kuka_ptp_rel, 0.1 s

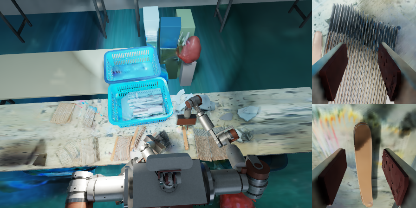R joints 146 -85 -125 -59 39 116 32, 466 -204 43, -21 1 -98, -5 -100 0, 37. L joints -85 -105 159 -117 22 97 -12, 344 7 95, 37 -37 -85, -71 -71 0, 31. Camera -82 42 1402, 51 -1 -86, -6 -100 -2

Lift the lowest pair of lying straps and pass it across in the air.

R: PTP_REL {A1 -0.08, A2 0.06, A3 0.43, A4 -1.19, A5 0.03, A6 1.05, A7 0.39}
R: GRIP(35.9)
L: GRIP(29.8)
